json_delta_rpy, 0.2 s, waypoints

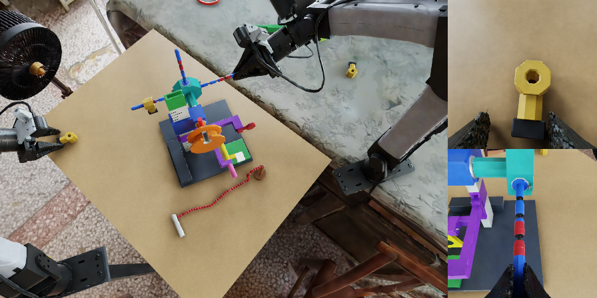R 295 -131 162, -4 87 -49, 100 3 -2, 8. L 357 368 18, 12 -69 -71, -99 -13 -5, 45. Camera -83 15 709, 36 -10 -93, -32 -95 -2

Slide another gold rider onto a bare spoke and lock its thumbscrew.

{"right": {"position": {"x": -0.2, "y": 0.7, "z": 0.5}, "rotation": {"roll": 0.0, "pitch": -0.6, "yaw": 0.5}, "grip": 0.05}, "left": {"position": {"x": -9.6, "y": -1.9, "z": -1.4}, "rotation": {"roll": -0.6, "pitch": 3.1, "yaw": -0.7}, "grip": 0.38}}
